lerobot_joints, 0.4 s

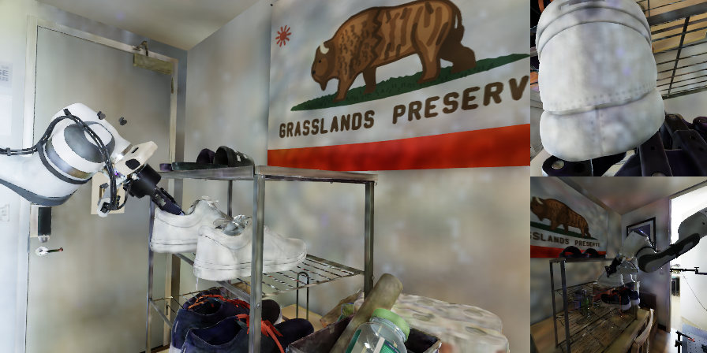R joints -13 -15 32 -128 -34 155 66, 603 191 505, 73 -11 -67, 28 95 15, 8. Camera 276 -504 605, 64 76 2, 76 -64 3
{"j1.pos": -12.8, "j2.pos": -15.0, "j3.pos": 31.8, "j4.pos": -128.2, "j5.pos": -34.0, "j6.pos": 154.7, "j7.pos": 66.2, "grip.pos": 9}

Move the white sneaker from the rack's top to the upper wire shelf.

{"j1.pos": -15.5, "j2.pos": -4.6, "j3.pos": 34.1, "j4.pos": -119.9, "j5.pos": -41.3, "j6.pos": 153.9, "j7.pos": 70.3, "grip.pos": 0}
